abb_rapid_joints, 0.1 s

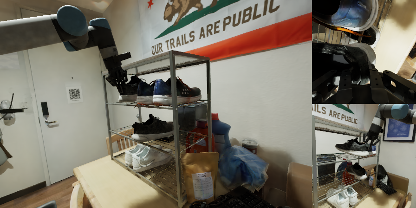R joints -201 -87 71 -90 -78 53, 591 -23 512, 32 10 -94, -90 -29 -33, 15. Camera 222 -645 506, 69 72 -12, 71 -70 -7
MoveAbsJ [-200.5,-86.9,70.8,-89.5,-78.0,53.3], vmax, fine, tool0;
g_MoveTo 14.8;

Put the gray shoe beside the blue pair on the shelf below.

MoveAbsJ [-200.1,-87.8,71.5,-89.1,-78.2,54.4], vmax, fine, tool0;
g_MoveTo 0.1;
